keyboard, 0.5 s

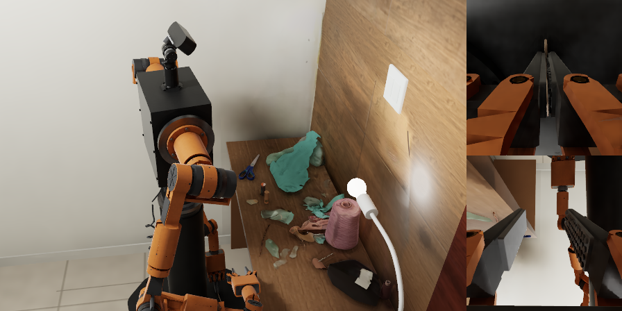R 23 1319 1193, -12 50 86, -99 0 -14, 38. L -71 1696 1428, 5 97 -23, 96 1 28, 1. Base. Camera 1359, 0 56 83, 100 0 0

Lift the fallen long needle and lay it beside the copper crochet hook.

R> z2 L> a4 r4 w20 q1 l1 x1
